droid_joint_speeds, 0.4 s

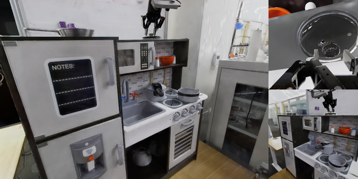R joints -9 37 -9 -58 6 118 -3, 806 -206 406, 40 -10 -91, 25 97 0, 50. Camera 165 344 331, 80 -52 -31, -56 -83 -4

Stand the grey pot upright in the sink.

[-0.13, -0.67, -0.03, -0.93, 0.08, 0.27, -0.40, 0.26]
